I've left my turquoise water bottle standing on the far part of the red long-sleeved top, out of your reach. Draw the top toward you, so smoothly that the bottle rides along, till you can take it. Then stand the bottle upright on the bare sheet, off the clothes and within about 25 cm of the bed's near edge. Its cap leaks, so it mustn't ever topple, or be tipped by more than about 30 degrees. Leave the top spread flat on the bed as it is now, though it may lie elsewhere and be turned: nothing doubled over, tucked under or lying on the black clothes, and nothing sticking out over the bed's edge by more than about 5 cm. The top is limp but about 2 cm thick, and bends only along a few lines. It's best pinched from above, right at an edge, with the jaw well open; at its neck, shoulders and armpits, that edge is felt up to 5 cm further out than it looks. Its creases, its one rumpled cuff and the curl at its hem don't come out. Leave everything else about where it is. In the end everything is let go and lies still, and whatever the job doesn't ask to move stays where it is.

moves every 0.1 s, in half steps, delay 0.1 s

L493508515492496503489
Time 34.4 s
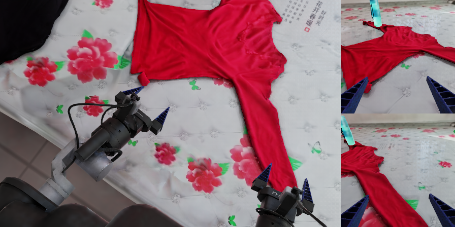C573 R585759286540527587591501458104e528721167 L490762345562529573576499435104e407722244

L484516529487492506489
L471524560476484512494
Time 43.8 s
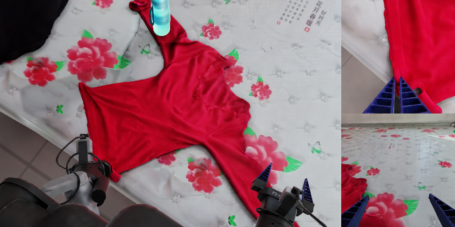C573 R585759286540527587591501458104e528721167 L439795299494586550599500512010e388711241

L507500458500494500491
L506500467500496500491
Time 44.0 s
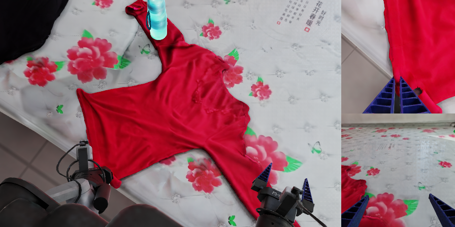C573 R585759286540527587591501458104e528721167 L439795294492586550599500515010e389711237

L505502469499496498491
L504500482
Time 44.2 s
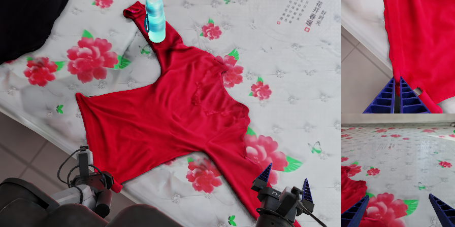C573 R585759286540527587591501458104e528721167 L440795291492586550599500516010e390710235

L504500488
L502500496
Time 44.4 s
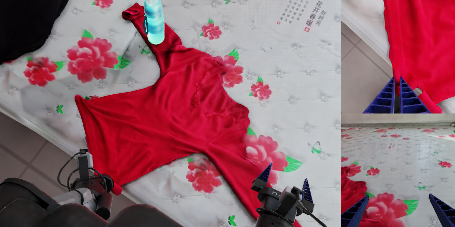C573 R585759286540527587591501458104e528721167 L440796289492587549599500517010e390710234

hold
hold
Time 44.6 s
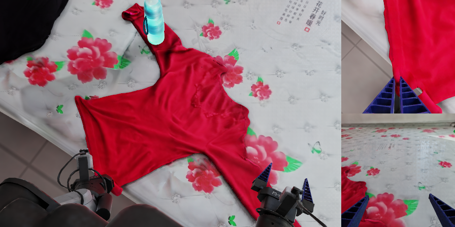C573 R585759286540527587591501458104e528721167 L440795289492587549599500517010e390710233

hold
L510500497497496500491
L517500496494494499491
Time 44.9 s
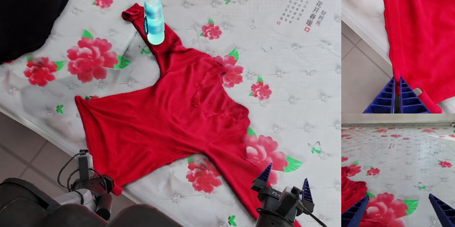C573 R585759286540527587591501458104e528721167 L440796289491587549598500517010e390710233

L530500494492492499491
L540498491488490496491
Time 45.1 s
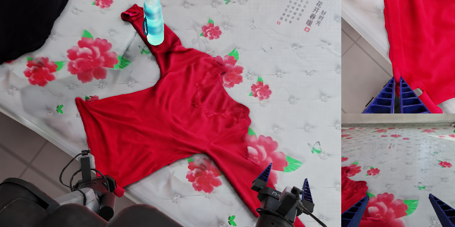C573 R585759286540527587591501458104e528721167 L442796288491588547598500519010e392711233

L551498488484488494491
L553498489484486494491
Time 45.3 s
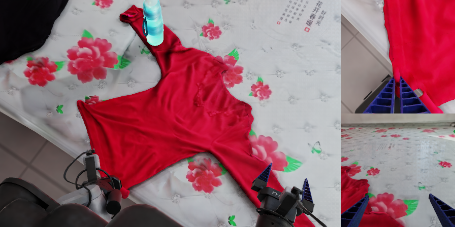C573 R585759286540527587591501458104e528721167 L447796285489591540597501524010e397715234

L557498487484484494491
L554498486484486494491e544528530
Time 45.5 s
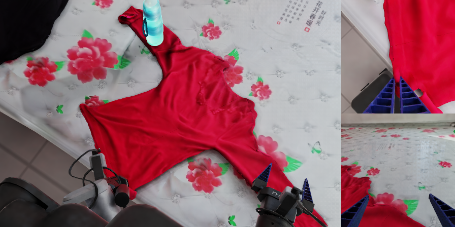C573 R585759286540527587591501458104e528721167 L452796283489593534596501529010e402718235

L550498484487488495491e534522534
L547498486489490495491
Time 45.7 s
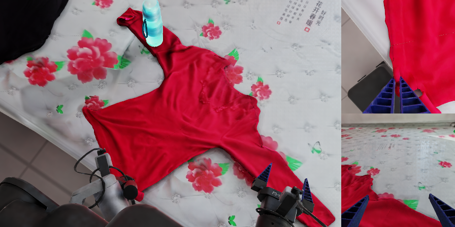C573 R585759286540527587591501458104e528721167 L457796282489595529594501534010e406720236

L535500487495492496491
L521500495499494498491
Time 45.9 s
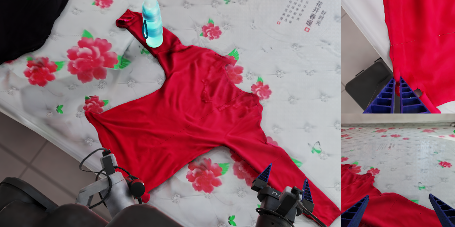C573 R585759286540527587591501458104e528721167 L461796280490596524593501537010e410722238

L510500497e501504522
L504500499e495502523
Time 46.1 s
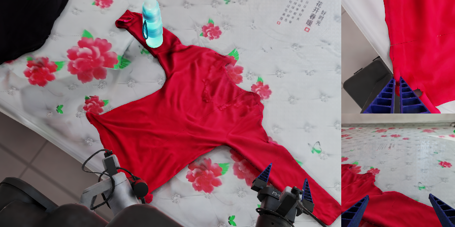C573 R585759286540527587591501458104e528721167 L464796279490597523592500539010e412723239

hold
hold
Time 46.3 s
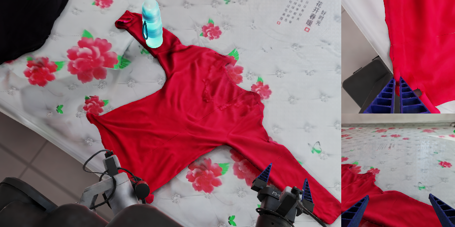C573 R585759286540527587591501458104e528721167 L464796279490597523592500539010e411723241

hold
hold
L500500503500500500517
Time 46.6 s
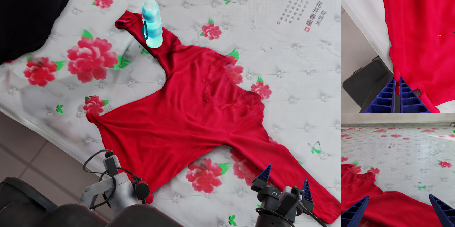C573 R585759286540527587591501458104e528721167 L464796279490597523592500539010e411723241

L500500503500500500517
L500500503501500502512
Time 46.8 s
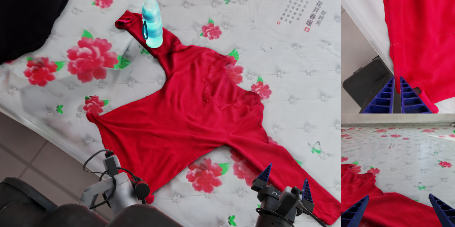C573 R585759286540527587591501458104e528721167 L464796279490597523592500539018e411723241

hold
hold
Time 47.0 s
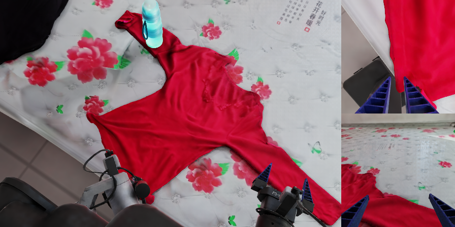C573 R585759286540527587591501458104e528721167 L464796279489597524592501539024e411723241

hold
hold
L502492499500500500527
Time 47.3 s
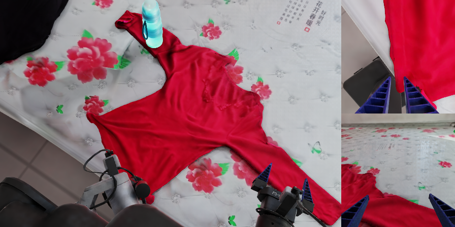C573 R585759286540527587591501458104e528721167 L464796279489597524592501539024e411723241

L500484500500500500527
L503470510502500499540
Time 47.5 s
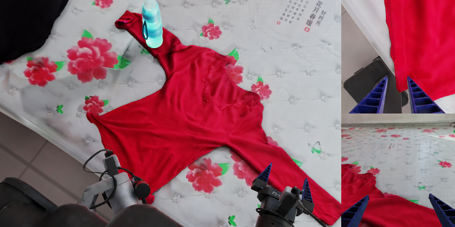C573 R585759286540527587591501458104e528721167 L464795279489597523592501539043e412723241

L499460520502500499540e495502531
L503446552506504498540e495504552
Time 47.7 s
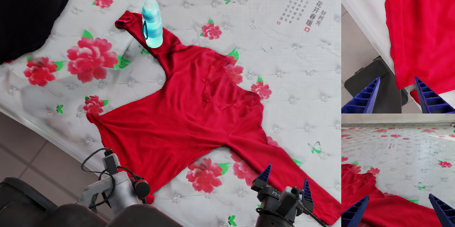C573 R585759286540527587591501458104e528721167 L464791280489597523592501539071e411723243

L505436580512510499522
L511448602519514499509
